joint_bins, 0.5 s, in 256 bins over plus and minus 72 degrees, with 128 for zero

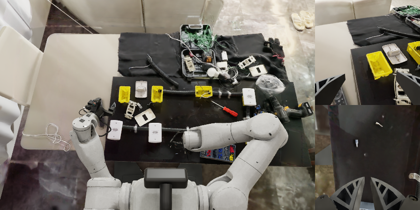R joints 16 -52 -57 -127 71 47 0, 233 -154 63, -2 0 -100, 100 1 -2, 10. L joints 92 -82 -117 -117 27 53 -63, 462 311 183, 77 -22 -60, -26 -96 1, 90. Camera 57 28 1248, 35 0 -94, 2 -100 1

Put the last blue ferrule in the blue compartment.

123 113 129 129 144 124 113 28 128 128 128 128 128 128 128 255
